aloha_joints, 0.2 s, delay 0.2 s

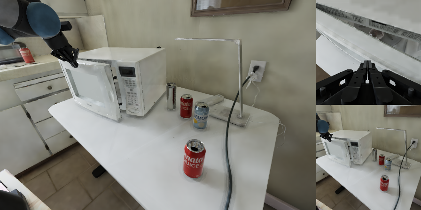R joints -162 -96 120 -141 -83 -14, 438 320 307, 40 27 -87, 56 -83 0, 1. Camera 153 -425 455, 66 56 -50, 62 -78 -5
[-2.822, -1.680, 2.089, -2.469, -1.443, -0.240, 0.02]

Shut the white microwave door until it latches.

[-2.903, -1.704, 2.103, -2.436, -1.400, -0.333, 0.00]
